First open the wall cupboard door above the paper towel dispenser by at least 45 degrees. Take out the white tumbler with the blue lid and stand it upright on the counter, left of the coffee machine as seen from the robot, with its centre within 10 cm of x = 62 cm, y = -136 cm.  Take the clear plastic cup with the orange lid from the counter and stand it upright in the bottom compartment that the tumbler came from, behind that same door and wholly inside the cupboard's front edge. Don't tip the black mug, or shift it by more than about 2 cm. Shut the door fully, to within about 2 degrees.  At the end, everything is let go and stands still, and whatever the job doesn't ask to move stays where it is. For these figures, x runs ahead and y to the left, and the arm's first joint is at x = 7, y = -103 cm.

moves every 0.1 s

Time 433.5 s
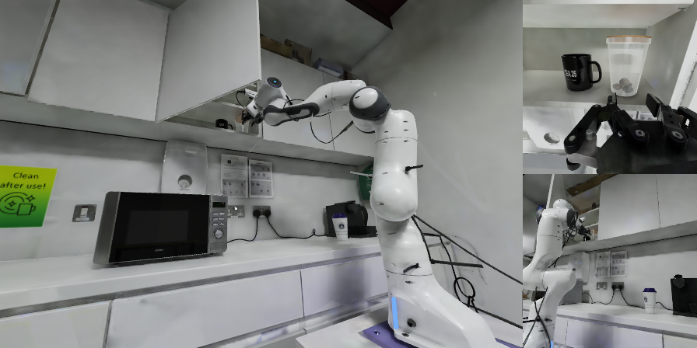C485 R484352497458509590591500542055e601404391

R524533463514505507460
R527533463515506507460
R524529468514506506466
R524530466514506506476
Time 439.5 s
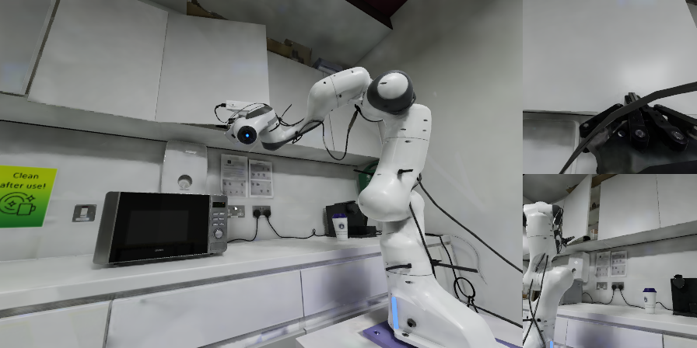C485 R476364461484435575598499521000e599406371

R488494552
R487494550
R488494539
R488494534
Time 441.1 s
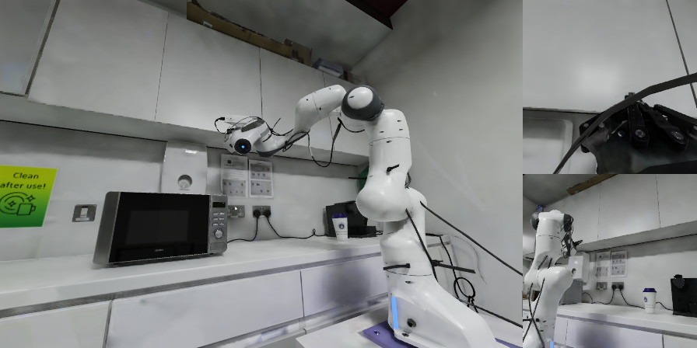C485 R470364485484436575598499521000e589405387

R500494508
R500494507
R500495507
R499497504
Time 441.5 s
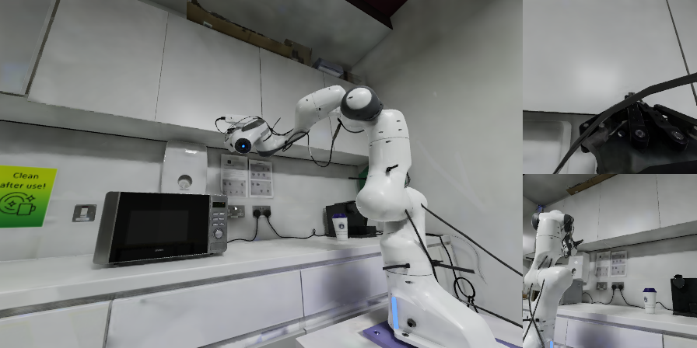C485 R470363487484436575598500521000e589405388

R498499502
R498500499
R499501499
hold
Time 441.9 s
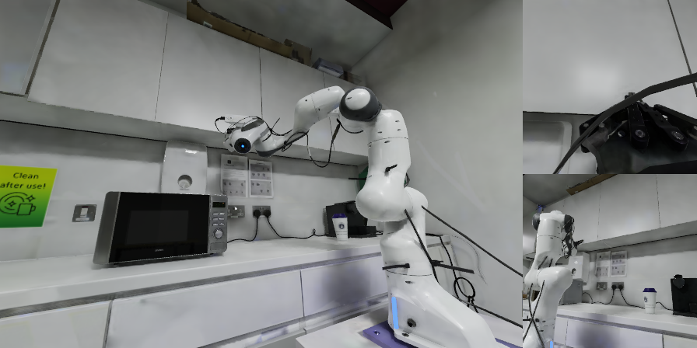C485 R470363487484436575598500521000e589405389

hold
R504500492500500500540
R507500486500500500540
R509500482500501500540
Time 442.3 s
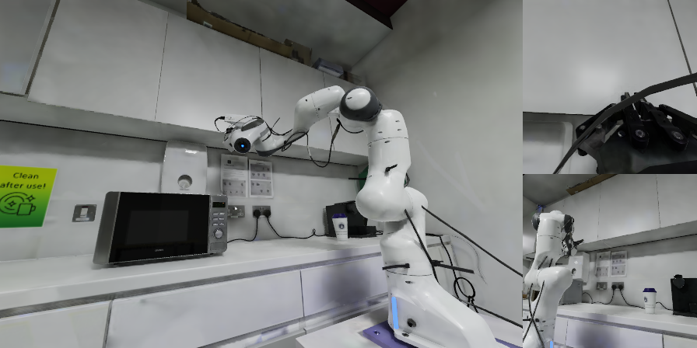C485 R469362486483436575598500522018e589405388

R511501484500501500540
R513503485499501500540
R514506486499502500540
R514507487498501500540
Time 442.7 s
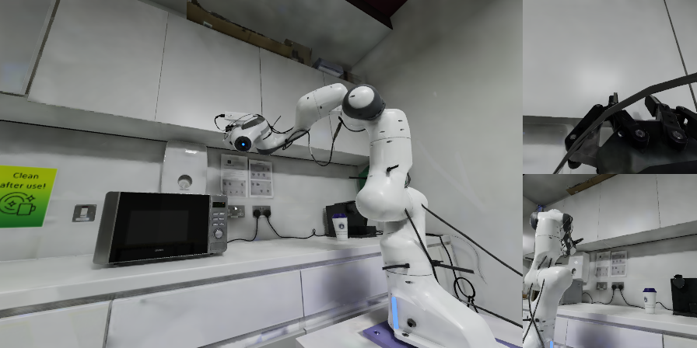C485 R470361483483435574598499522056e590405386

R514507486498501500537
R514507486498501500527
R514506486498501500518
R513507489498501501508
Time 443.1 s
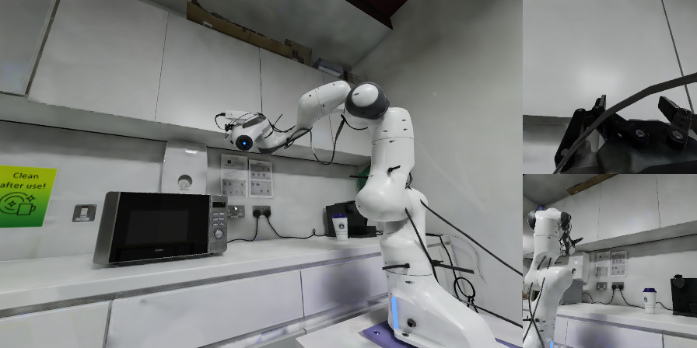C485 R471361480483435574598499522089e591405383

R512507492
R511507495
R510507496
R510507497
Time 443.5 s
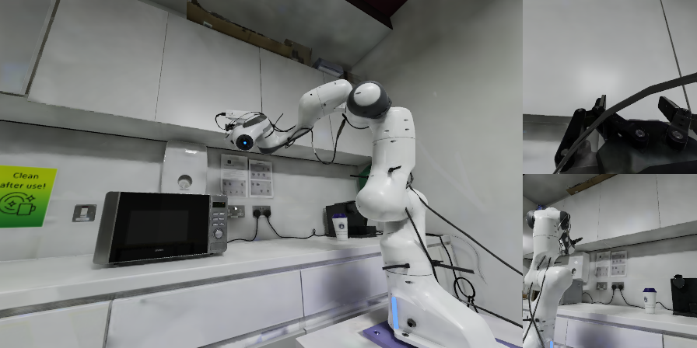C485 R472362479483435574598499522089e592405382

R509505496
R507502497
R505500499
R503500500
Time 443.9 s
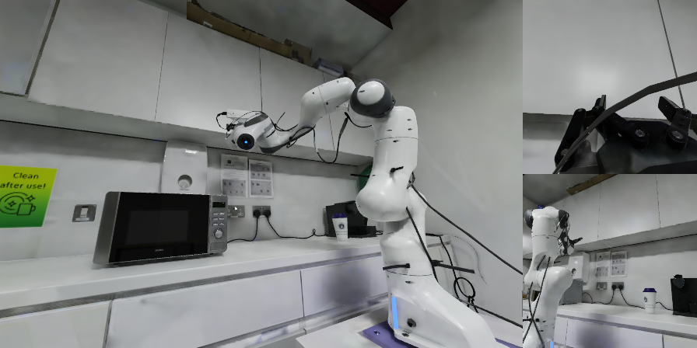C485 R474363477484436575598500521089e593405380

hold
hold
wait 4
R498500501
R498500501
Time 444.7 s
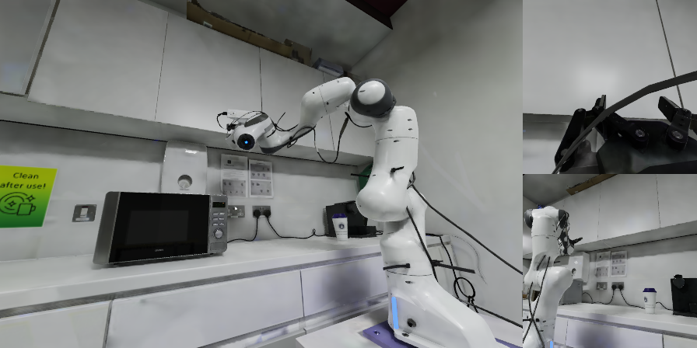C485 R474363478484436575598500521089e593405380

R498500501
R498500501
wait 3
R499498500
R499498500
R499498500
hold
hold
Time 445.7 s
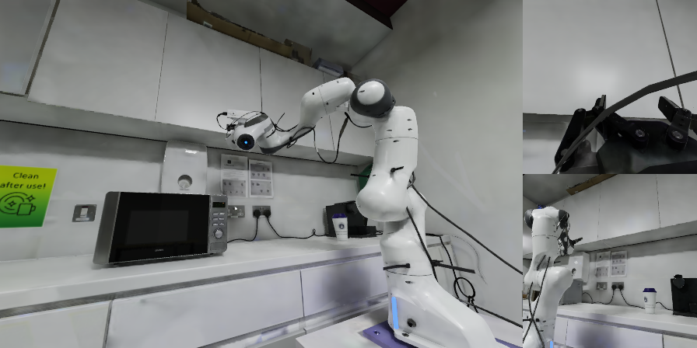C485 R474363478484436575598501521089e593405380

hold
hold
hold
hold
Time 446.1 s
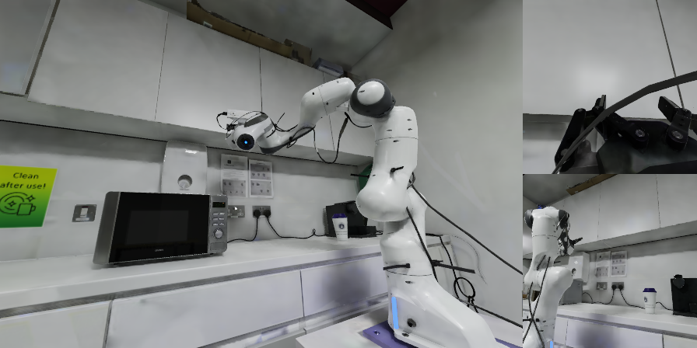C485 R474363478484436575598501521089e593405380

done
